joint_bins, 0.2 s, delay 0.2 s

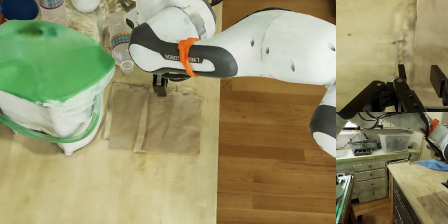R joints -18 48 -21 -74 17 117 -43, 616 -408 34, -3 0 -100, -3 100 0, 36. Camera 506 473 1139, 7 -59 -81, -99 -11 0

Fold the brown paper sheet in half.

128 127 128 127 128 129 128 103
